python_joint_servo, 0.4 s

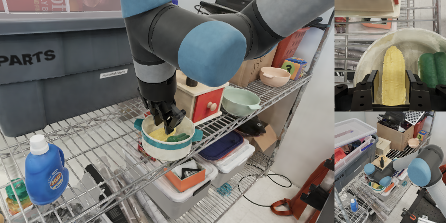R joints -180 -47 95 -144 -107 88, 677 65 58, 11 -30 -95, -99 -3 -10, 31. Camera 357 366 356, 61 -60 -52, -66 -75 8
arm.servo_j([-3.135, -0.817, 1.659, -2.520, -1.873, 1.543])
arm.gripper.move(0.031)

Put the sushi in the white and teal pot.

arm.servo_j([-3.249, -1.004, 1.836, -2.603, -1.795, 1.039])
arm.gripper.move(0.038)
